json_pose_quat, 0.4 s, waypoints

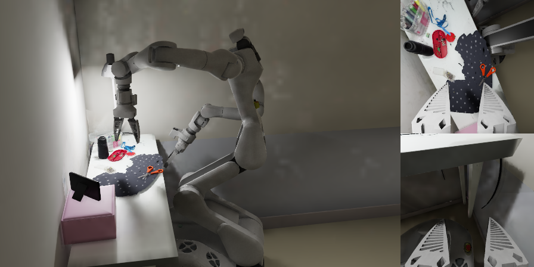R 246 -240 -139, 58 -1 -82, -1 -100 0, 119. L 336 212 167, 0 1 -100, -99 14 0, 97. Base. Camera -219 1860 820, 12 -93 -34, -99 -13 0
{"right": {"position": [0.246, -0.240, -0.139], "rotation": [0.002, 0.953, -0.003, 0.304], "gripper": 0.119}, "left": {"position": [0.336, 0.212, 0.167], "rotation": [0.003, -0.656, 0.754, 0.003], "gripper": 0.097}, "base": [0.000, 0.000, 0.000]}

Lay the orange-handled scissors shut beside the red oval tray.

{"right": {"rotation": [0.002, 0.953, -0.003, 0.303]}, "left": {"position": [0.219, 0.197, 0.060], "rotation": [0.004, -0.532, 0.847, 0.000], "gripper": 0.104}}
